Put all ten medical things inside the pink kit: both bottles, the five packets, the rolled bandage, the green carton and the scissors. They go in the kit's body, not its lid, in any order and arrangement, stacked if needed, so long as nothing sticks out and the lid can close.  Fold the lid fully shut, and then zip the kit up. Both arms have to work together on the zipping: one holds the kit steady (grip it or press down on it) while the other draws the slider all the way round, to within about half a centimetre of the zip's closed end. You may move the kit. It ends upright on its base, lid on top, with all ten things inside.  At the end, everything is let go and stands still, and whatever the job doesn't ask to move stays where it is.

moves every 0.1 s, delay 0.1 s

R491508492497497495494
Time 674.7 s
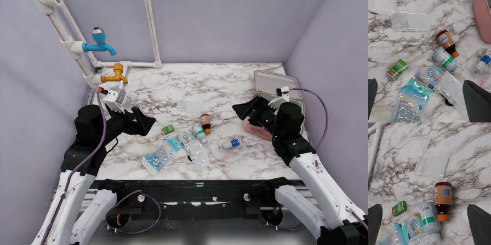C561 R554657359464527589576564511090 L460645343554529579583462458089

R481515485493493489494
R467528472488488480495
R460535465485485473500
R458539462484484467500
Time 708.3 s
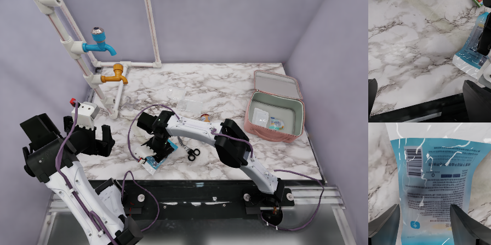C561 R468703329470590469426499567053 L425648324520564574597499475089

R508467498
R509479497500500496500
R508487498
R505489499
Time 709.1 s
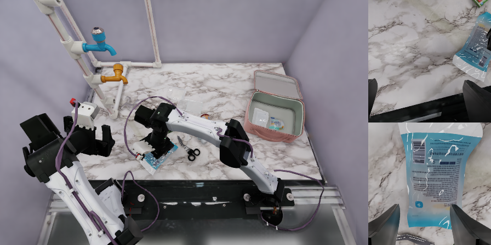C561 R469694329472590468426501567053 L425648324520564574597499475089

R501496502
hold
hold
hold
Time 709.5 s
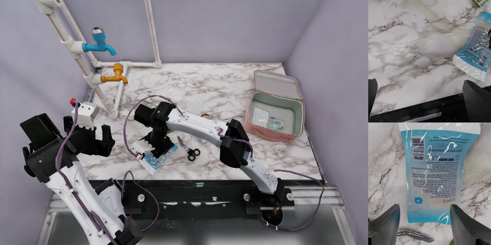C561 R469693329472591469426500567053 L425648324520564574597499475089

hold
hold
R499512504499501501537
R499525509499502500537
R498536511499502500527
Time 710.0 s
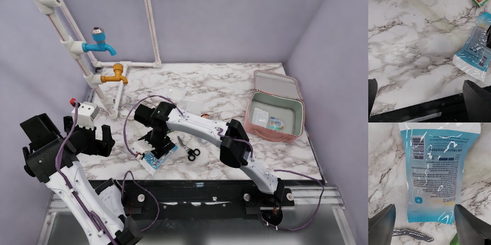C561 R469693329473591469426500567075 L425648324520564574597499475089

R497543513
R496537510
R496528506
R496525502
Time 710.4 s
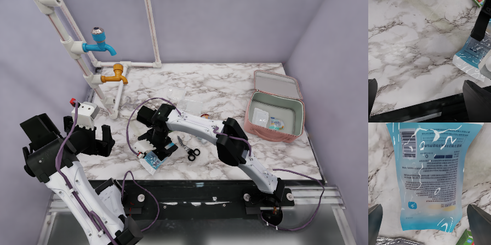C561 R470701332473591469428502569089 L425648324520564574597499475089

R497527500
R498530499
R499530498
R497526499
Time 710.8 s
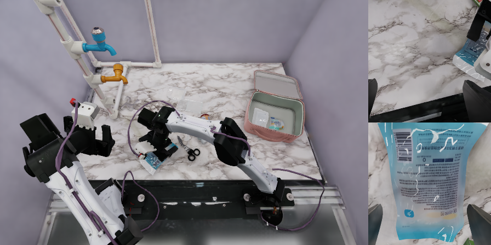C561 R469706333472591470428501569089 L425648324520564574597499475089

R497525500
R498522499
R500519499
R500517498
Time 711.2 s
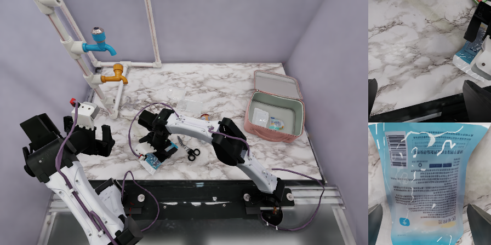C561 R469709333472591470428500569089 L425648324520564574597499475089

R501515498
R501514498
R501514497
R501513497
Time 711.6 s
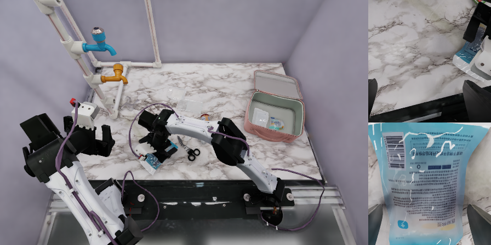C561 R469710333471591470428500569089 L425648324520564574597499475089

R500509498
R500508498
R500508498
R500507498
R500507498
R500507498
R500507498
R500507498
R500507498
R500507498
R500507498
R500507498498500499500
R501507498497500498500
R501507498497500498463
R500507498497500498463
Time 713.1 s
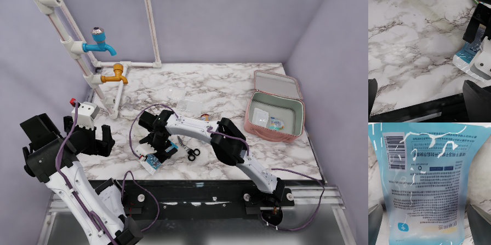C561 R468710333471591470427500569085 L425648324520564574597499475089

R502507497498500497473
R503507497498500497476
R504507497498500497476
R504507498498500497476
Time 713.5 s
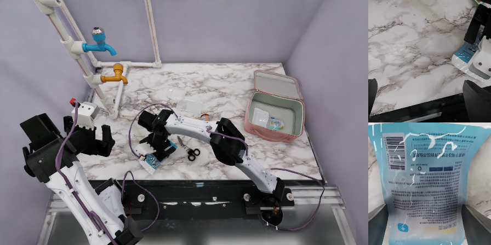C561 R468710333471591469427500569077 L425648324520564574597499475089

R504507497498500497490
R504507497498500497490
R504507497498500497490
R504507497498500497490
R505495497498500497490
R505482497498500497490
R505464497498500497490
R504447497
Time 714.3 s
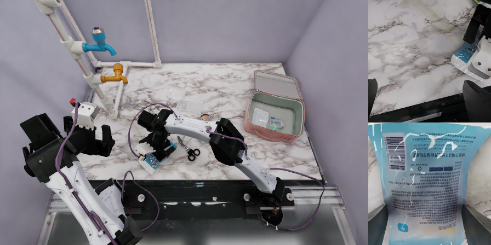C561 R468710333472591469427501568077 L425648324520564574597499475089

R504439497
R505439497
R510457495
R512474493498501497490
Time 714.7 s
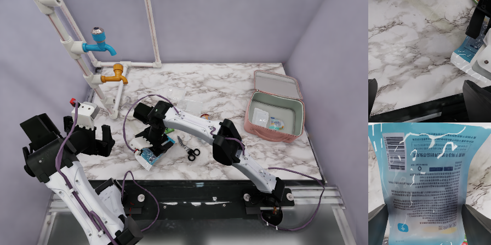C561 R466698335471591469427499568077 L425648324520564574597499475089

R512485493498501497490
R508486495
R507486496
R506485496
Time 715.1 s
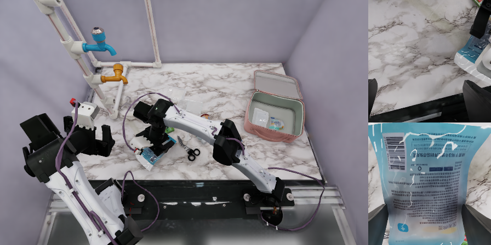C561 R467696334473591468427502568077 L425648324520564574597499475089

R505485497
R503484498
R501484499
R499485500
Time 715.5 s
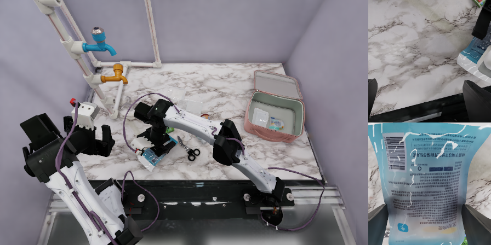C561 R469697333475591467427505568077 L425648324520564574597499475089

R498485501501500503490
R497487501501500503490
R497492501
R497497501
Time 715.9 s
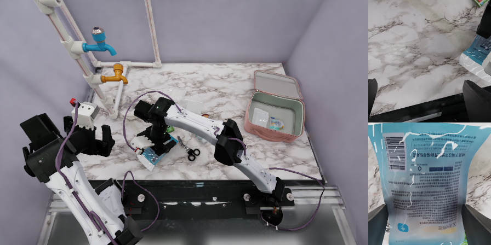C561 R469693333474591468427504569077 L425648324520564574597499475089

R498500501
hold
R498501500
R498501500
R499502500
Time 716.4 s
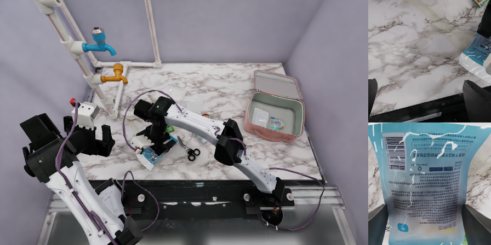C561 R469692333473591468427503569077 L425648324520564574597499475089

R500504500
R501504500
R501504500
R501504500
R515501504500508499490
R530498508501516499490
R553491514502528499490
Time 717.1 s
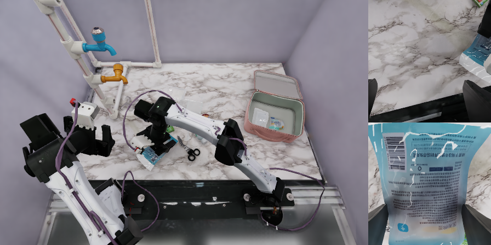C561 R471694332475591467429506570077 L425648324520564574597499475089

R560476527507538503490
R562469536511544505490
R563471540512547504490
R565480538510548501490
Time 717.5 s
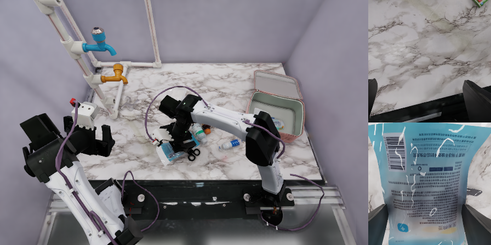C561 R494688335468592476455508589077 L425648324520564574597499475089

R569488536508548499490
R572490534507548497490
R574489534507548497490
R576487533508548497490
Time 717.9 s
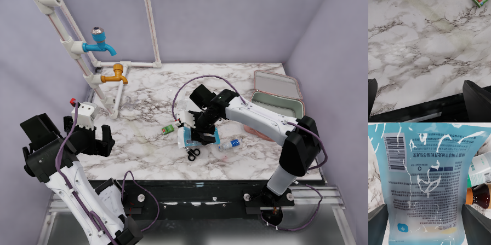C561 R517682342462592496500504600077 L425648324520564574597499475089

R577488533507548496490
R580494531506548495490
R581498531505548495490
R584506528504548494490
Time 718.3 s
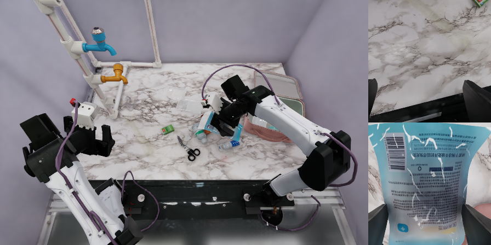C561 R542676350466592518546499589077 L425648324520564574597499475089

R584508529505548494490
R584508530505547494490
R584508531506547494490
R585507531506547494490
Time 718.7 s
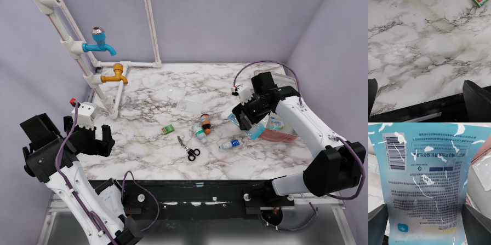C561 R567677355481593531582497558077 L425648324520564574597499475089

R586508530506547494490
R586510530505547494490
R587511532504547494490
R585515534503545493490
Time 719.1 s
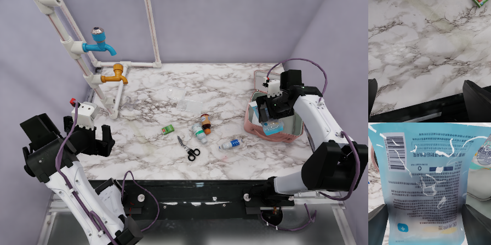C561 R592679360499593538599495515077 L425648324520564574597499475089

R583515536505544493490
R561530529505532493490
R540545521505521493490
R521556515504511493490
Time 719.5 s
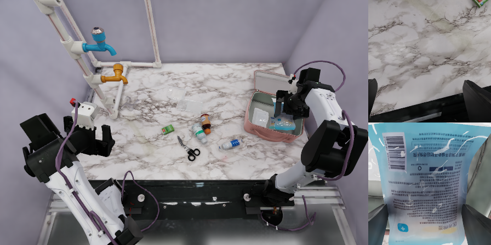C561 R612685366514592535597494477077 L425648324520564574597499475089

R512563512502506494490
R512556513502504494490
R511551510501504494490
R511532509502503494490
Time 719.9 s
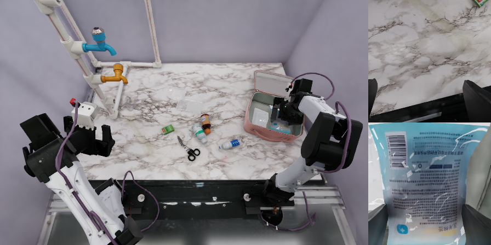C561 R614700367516592535596494472077 L425648324520564574597499475089

R511516509503503493490
R510508509503503493514
R510508506501503494513
R509509503500503494512
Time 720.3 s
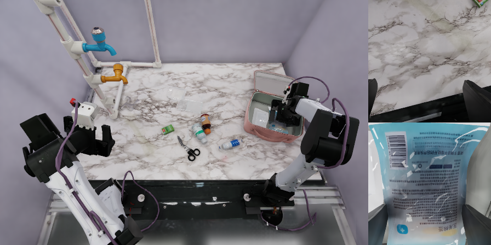C561 R614704368517591537596494472083 L425648324520564574597499475089

R508509502499503494500
R507509501499502495500
R504508500499502497500
R503504499
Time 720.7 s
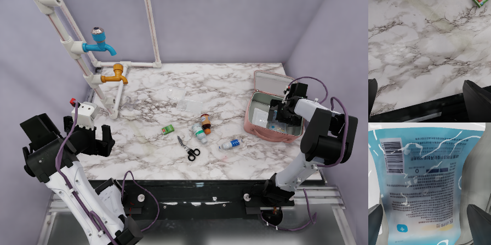C561 R616706369521591537595490470089 L425648324520564574597499475089

hold
hold
hold
hold
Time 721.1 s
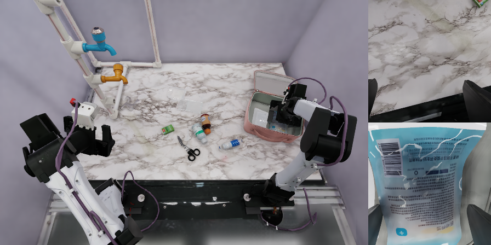C561 R616707369523590536594489469089 L425648324520564574597499475089

hold
R499483500
R499466500
R499441499
R499418501
R478419494502494500500
R456433482500488501500
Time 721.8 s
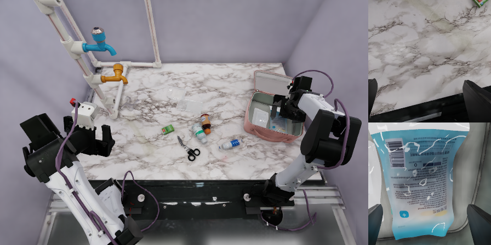C561 R617694371523590537594489469089 L425648324520564574597499475089

R430464467496481503500
R417485460494478504500
R415497458494477505500
R415501458494477505500
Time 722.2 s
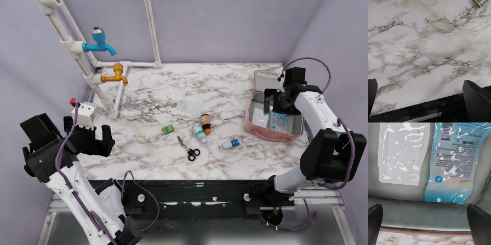C561 R597681366515589542599489488089 L425648324520564574597499475089

R417501463496478505460
R417502465497478505460
R419505465497479504468
R421507465497480504495
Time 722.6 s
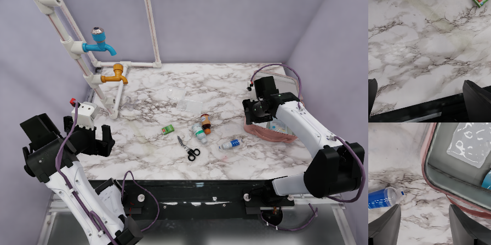C561 R569682357500591542598492516050 L425648324520564574597499475089

R423508467498481504500
R424509469499481503500
R423510473499481503500
R421513476499481503500
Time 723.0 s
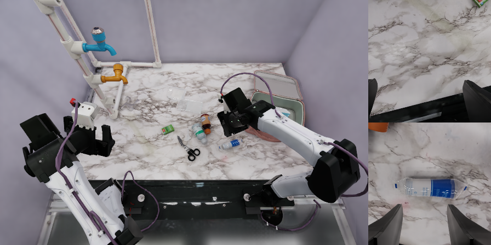C561 R544685346487592538591496541047 L425648324520564574597499475089

R420512478500481503500
R416506482502481505500
R420509487503483507500
R426518490503484507500
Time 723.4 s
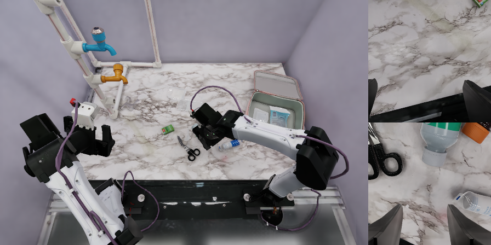C561 R520692336479593530579498562047 L425648324520564574597499475089

R450528496502490506500
R469532500501495505500
R482518505502498505500
R490508504501499504500
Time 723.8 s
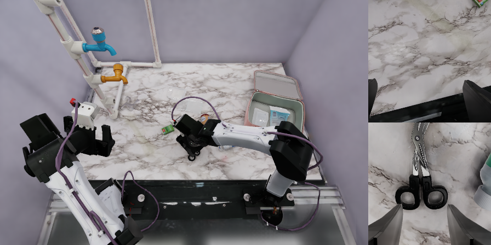C561 R506701334474592528572499570047 L425648324520564574597499475089

R493501502500499503500
R495499501
R497500500
R498500500
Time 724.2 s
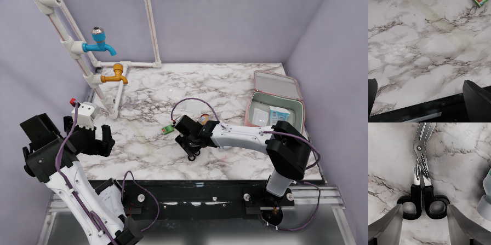C561 R505703335472591530572499570047 L425648324520564574597499475089

R498500499
hold
hold
hold
